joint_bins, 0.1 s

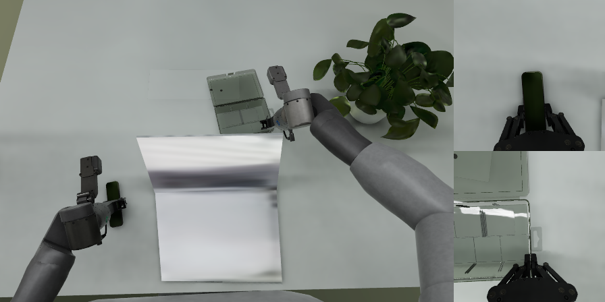R joints 54 25 -75 -59 96 48 -33, 547 -146 34, 31 7 -95, 22 -98 0, 2. L joints 18 33 11 -112 -76 48 55, 314 296 16, 37 10 -92, 24 -97 -1, 34. Camera 147 3 858, 36 -2 -93, 0 -100 2

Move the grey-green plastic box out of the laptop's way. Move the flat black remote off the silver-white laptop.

128 130 129 124 131 129 124 0 129 128 126 125 125 129 131 69
